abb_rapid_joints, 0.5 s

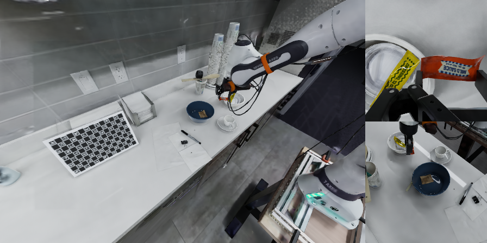R joints 6 19 -10 -115 -8 140 38, 630 -61 88, 10 -14 -99, 56 83 -6, 66. Camera 274 599 601, 51 -43 -74, -63 -78 1
MoveAbsJ [5.7,19.3,-9.6,-114.8,-8.3,140.1,37.8], vmax, fine, tool0;
g_MoveTo 66.4;

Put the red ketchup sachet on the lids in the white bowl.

MoveAbsJ [0.9,15.3,-12.5,-123.5,-11.9,150.5,27.4], vmax, fine, tool0;
g_MoveTo 54.8;
